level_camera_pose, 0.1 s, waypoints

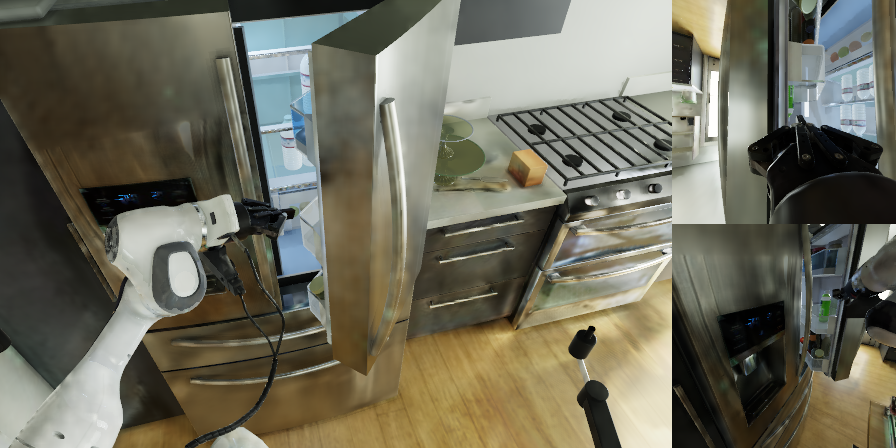R -111 584 668, 71 38 60, -65 0 76, 0. Camera 1322, -2 68 74, 100 2 0
R472646417571538560435500576000

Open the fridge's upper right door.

R484646431570538561434500575000
